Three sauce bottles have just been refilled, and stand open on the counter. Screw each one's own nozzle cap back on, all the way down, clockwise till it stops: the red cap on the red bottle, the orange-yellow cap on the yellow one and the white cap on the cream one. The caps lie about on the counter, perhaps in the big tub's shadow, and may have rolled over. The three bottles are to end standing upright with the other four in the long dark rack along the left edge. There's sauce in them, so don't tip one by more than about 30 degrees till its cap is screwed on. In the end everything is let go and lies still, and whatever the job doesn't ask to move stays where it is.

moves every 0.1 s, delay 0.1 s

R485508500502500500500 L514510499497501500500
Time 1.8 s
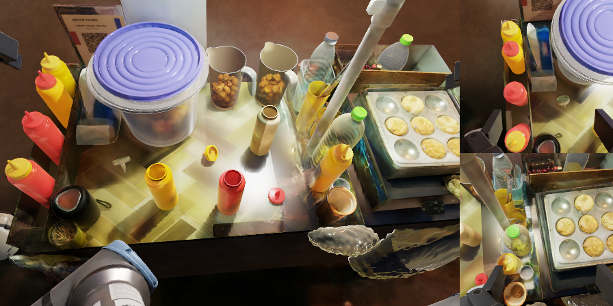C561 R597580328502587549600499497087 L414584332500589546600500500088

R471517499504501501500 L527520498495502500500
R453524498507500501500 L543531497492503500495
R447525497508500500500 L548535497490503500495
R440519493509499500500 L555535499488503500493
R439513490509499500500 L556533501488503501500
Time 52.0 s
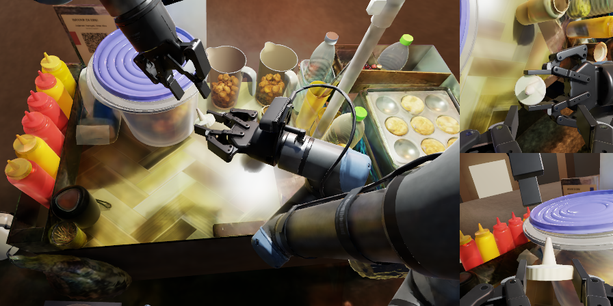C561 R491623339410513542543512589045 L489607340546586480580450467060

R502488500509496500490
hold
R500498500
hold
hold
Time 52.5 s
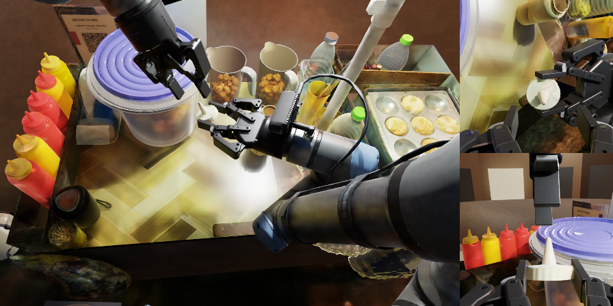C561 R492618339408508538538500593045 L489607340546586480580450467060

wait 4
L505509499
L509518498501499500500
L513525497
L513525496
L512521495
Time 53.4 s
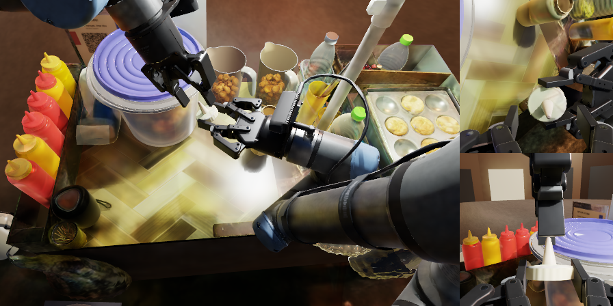C561 R492618339408507538538500593045 L492613339546587482580450467060

L510519495
L506511497500500500492
L503505499500500500492
L501501500500500500460
L500501499500500500460
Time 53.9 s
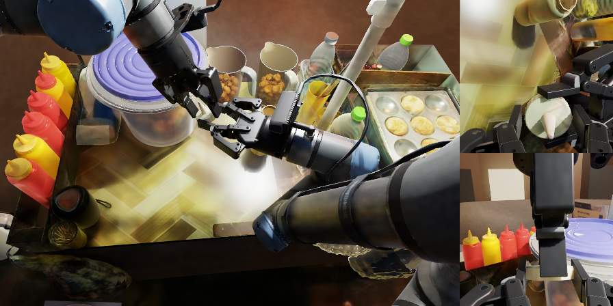C561 R492618339408508538538500593045 L495618338546587482580450467052

L500501499500500500460
L500501499500500500460
L500500499500500500460
L500500499500500500460
R500499500501501501527 L500500499499500501490
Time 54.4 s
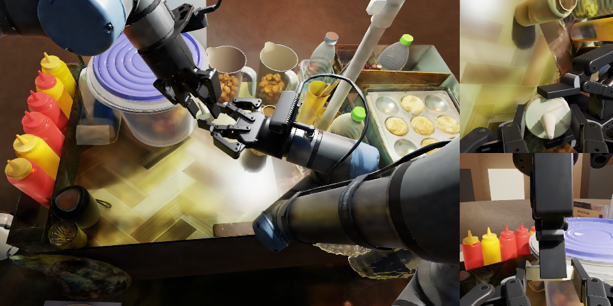C561 R492618339408508538538500593045 L495619338546587482580450467046

R501499500501501501527
R508499497501501501527
R515501494499500500520
R521507493499507498509
R523514493498515497500
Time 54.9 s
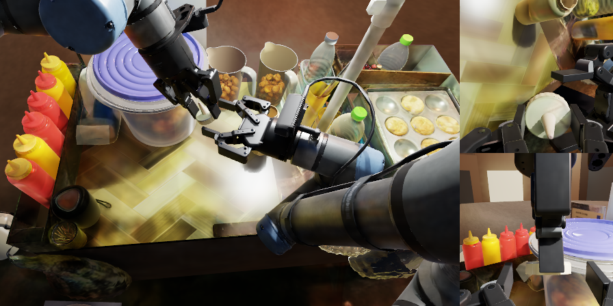C561 R495618337408507539539500592072 L495619338546587481581451467046

R520530502496527494506 L511506505501500504490
R513524505497522495500 L511506505501500504490
R510532511496526493500 L519509509503500507490
R508521508497518496500 L510504506502500504490
R522531509494525495500 L524512511504500510490
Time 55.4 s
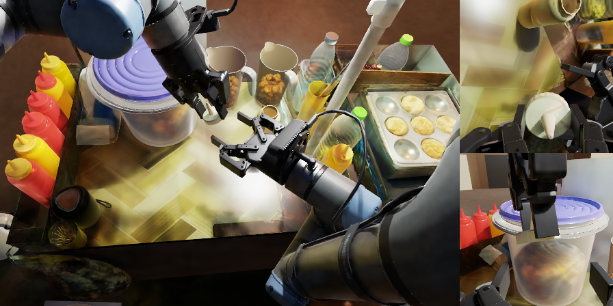C561 R503629339428517567568500573078 L500621340541590483583456466046

R537533511493528495500 L532517515505500513490
R546544512492535494505 L545523520507500518490
R546543514493535496505 L544522521507500517490
R543545516495536498507 L545522521507500517490
R541546519497538499500 L545522521507500517490
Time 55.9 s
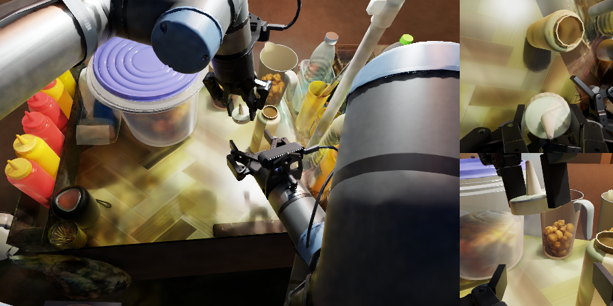C561 R519646345469529591595500532083 L516629347519598492591479463046

R533542518499535500500 L539519518506500515490
R527535517500530500500 L533516516505500513490
R515520510501517500500 L518509509503500507490
R507507505501507500500 L508504504501500503490
hold
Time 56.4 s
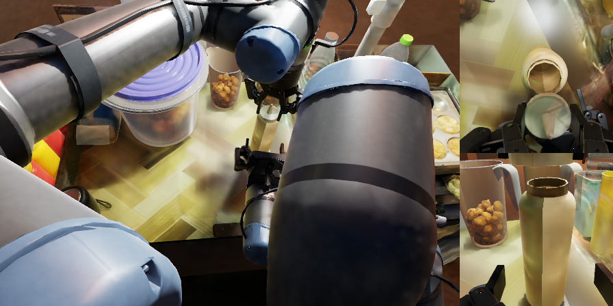C561 R532662352512531594599499488085 L530637354500600499593500463046

hold
hold
hold
R501503509 L502502507
R501507518499500501500 L505505514501501500490
R502510526499500500493 L507509519
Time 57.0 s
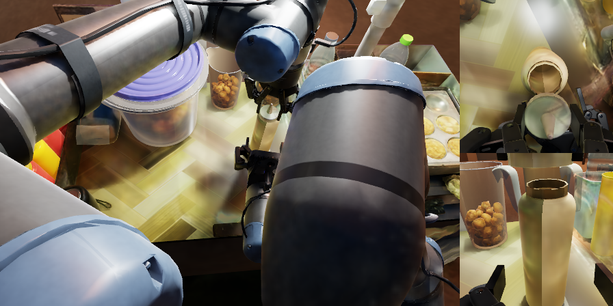C561 R532662353512531594599500488085 L531637355500600499593500463046

R503509526499500500493 L507509520
R503509524500500500487 L505510514
R503508522500500500494 L502510508
R502506513500500500494 L500507502
R501503506 L500505500
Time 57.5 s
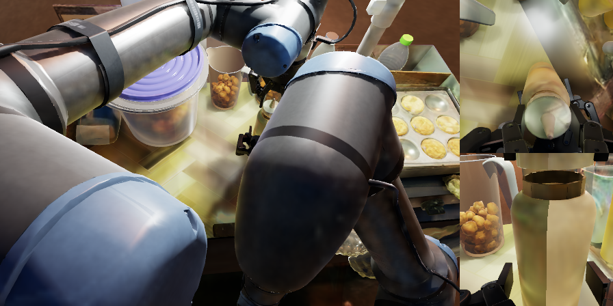C561 R533666364512531594599500488072 L533641362500600500592500462046

L500502500
L500502500
L500502500
hold
L500502500
L500502500
L500503499
L500504499
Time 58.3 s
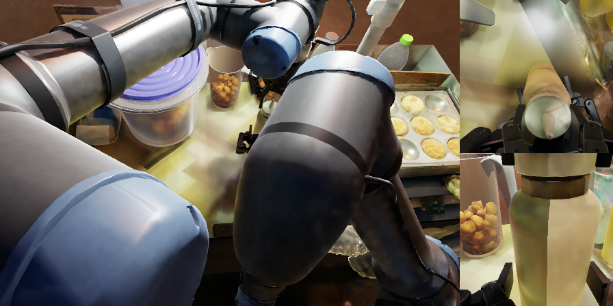C561 R533666365512532594599500488072 L533642362500600500592500462046

L500503500
L500503500
L500503500
L500503500
L500503500
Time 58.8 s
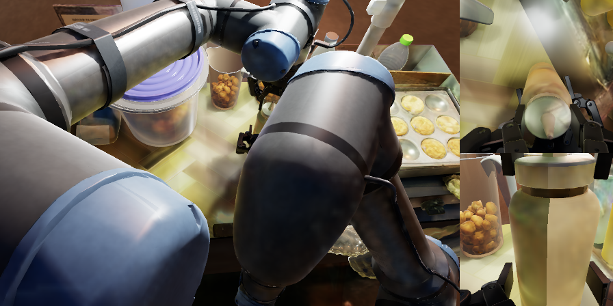C561 R533666365512532594599500488072 L533643362500600500592500462046

L500503500
L500503500
L500500500
hold
L500499500
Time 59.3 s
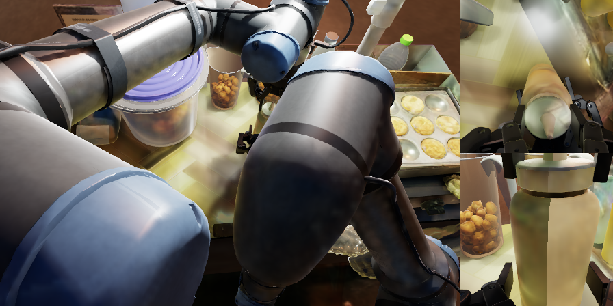C561 R533666365512532594599500488072 L533643362500600500592500462046

hold
R500500500500500500460
R500500500500500500460
R500500500500500500460
R500500500500500500460 L500500500500501500490
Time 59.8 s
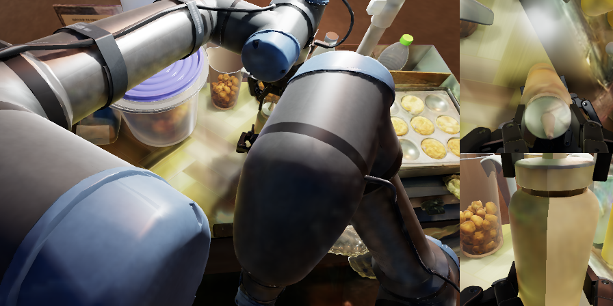C561 R533666365512532594599500488058 L533643362500600500592500462046

R500499500500500500460
R500500500500500500460
hold
hold
L500500500500513500490
L500501500500526500490
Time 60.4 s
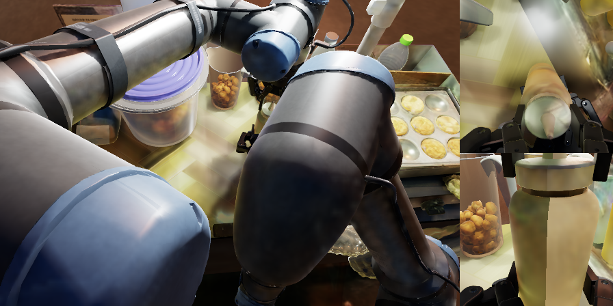C561 R533666365512532594599500488058 L533643362500600500592500460046

L500502500500522500490
L500502500500508500490
L500503500
L500503500
L500504500
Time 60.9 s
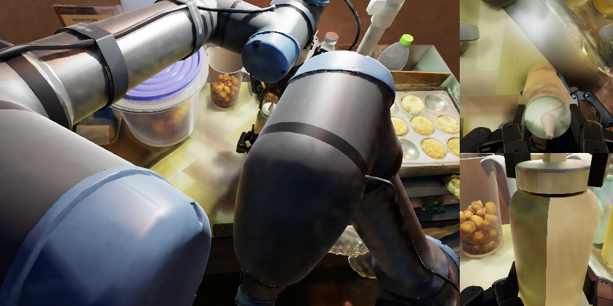C561 R533666365512532594599500488058 L533644362500600500582500442046

L500500500
hold
hold
hold
L500500500500513500490
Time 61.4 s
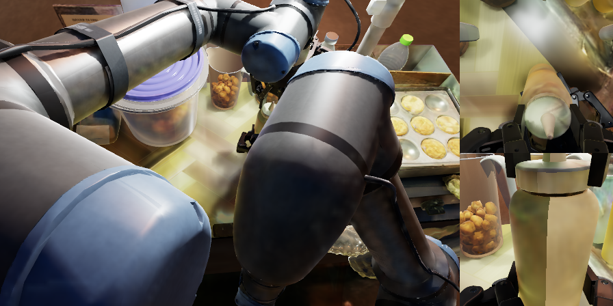C561 R533666365512532594599500488058 L533644362500600500582500442046

L500500499500525500490
L500501500500522500490
L500502500500509500490
L500503500
L500503500
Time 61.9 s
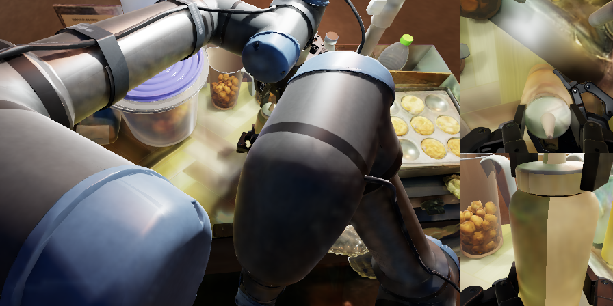C561 R533666365512532594599500488058 L533644362500600500567500426046

L500503500
L500503500
L500503500
L500500500
hold
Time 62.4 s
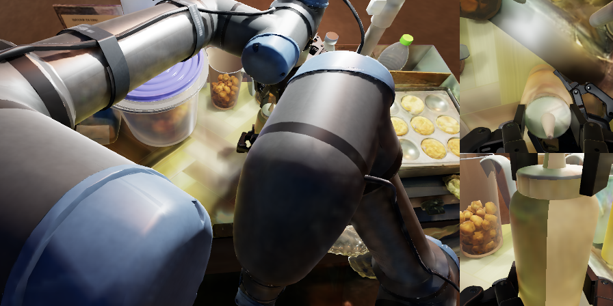C561 R533667365512532594599500488058 L533645362500600500567500426046

L500499500
hold
L500500500500508500490
L500500500500516500490
L500500500500533500490
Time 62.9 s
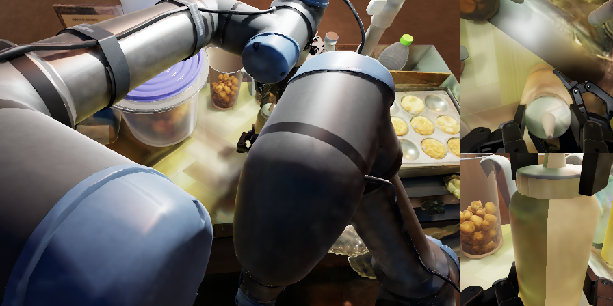C561 R533666365512532594599500488058 L533644362500600500563500422046

L500500499500543500490
L500500499501551500490
L500500499501551500490
L500499499500550500490
L500499499500547500490
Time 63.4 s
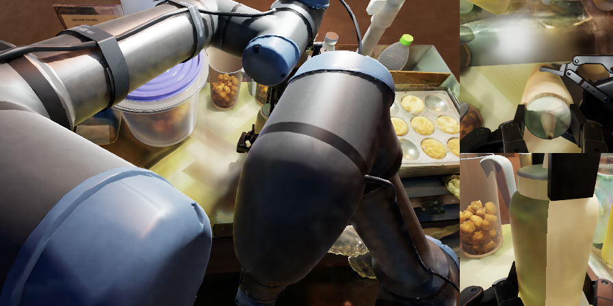C561 R533666365512532594599500488058 L534645362500600501499501400046

L500500500500500500490
L500500500500500500490
L500500500500484500490
L500500500500496500490
hold
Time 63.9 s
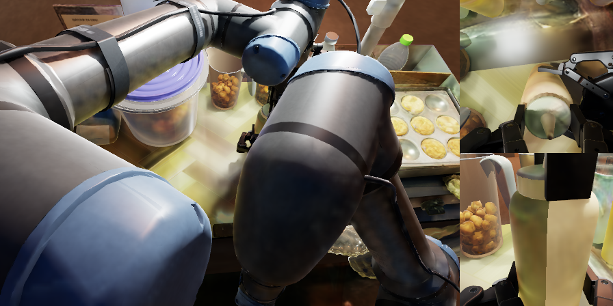C561 R533666365512532594599500488058 L534644362500600500498500400046

L500500500500505500490
L500500500500510500490
L500500500500520500490
L500500500500526500490
L500500499500531500490
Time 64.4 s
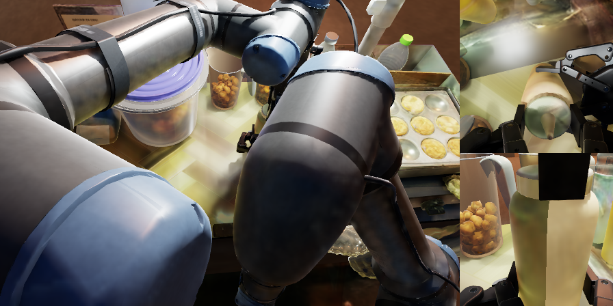C561 R533666365512532594599500488058 L534645362500600500481500402046

L500500499500531500490
L500500499500530500490
L500500499500529500490
L499500499500526500490
L499500499500524500490
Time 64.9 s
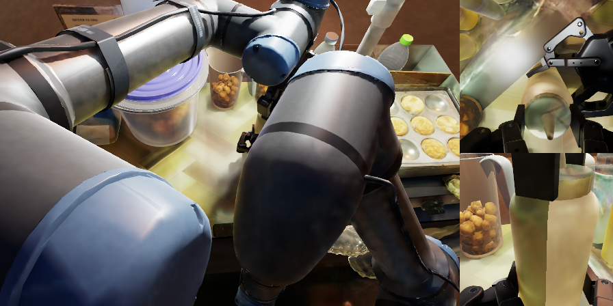C561 R533666365512532594599500488058 L534645362500600500439500421046

L500500500500500500490
hold
L500499500500487500490
hold
L500498500
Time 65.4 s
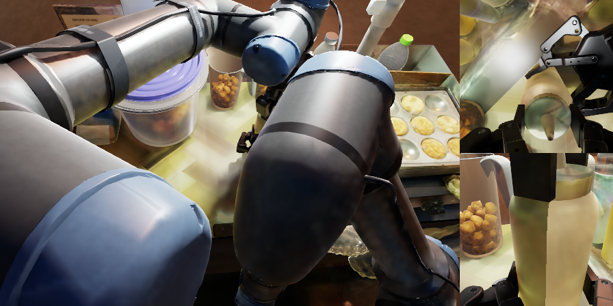C561 R533666365512532594599500488058 L533645362500600500437500423046

L500497500
L500496500
L500500500
hold
hold
hold
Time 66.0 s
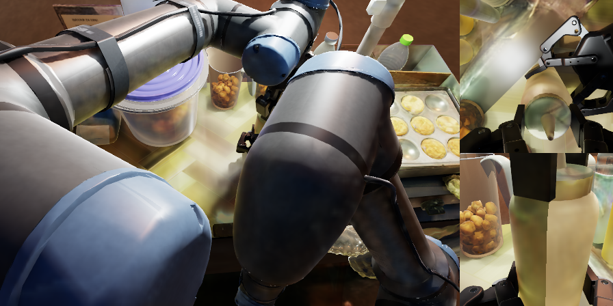C561 R533666365512532594599500488058 L533645362500600500437500422046

L500498500
L500498500
L500497500
L500496500
L500495500
L500494500
L500500500
hold
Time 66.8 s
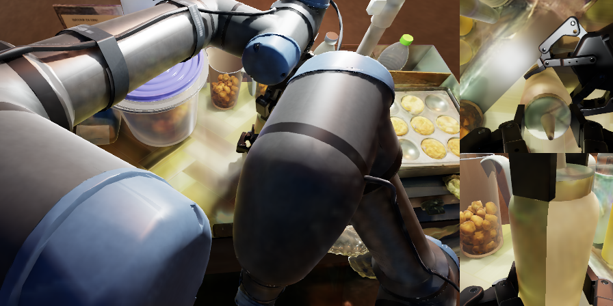C561 R533666365512532594599500488058 L533644361500600499437499422046

hold
hold
L500499499499509500490
L499499498500518500490
L499499498500525500490
